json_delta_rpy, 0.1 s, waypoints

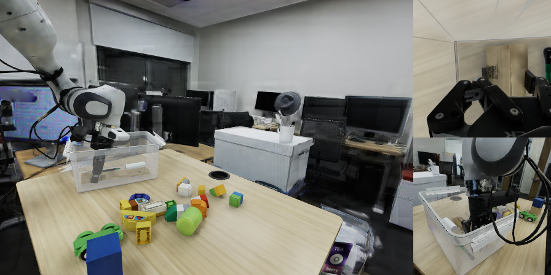R 464 136 19, -24 11 -97, 42 91 -1, 52. Camera 147 -606 371, 79 57 -24, 60 -80 5

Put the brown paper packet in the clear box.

{"arm": {"position": {"x": 1.9, "y": -0.5, "z": 0.4}, "rotation": {"roll": 0.0, "pitch": 0.1, "yaw": -0.1}, "grip": 0.14}}
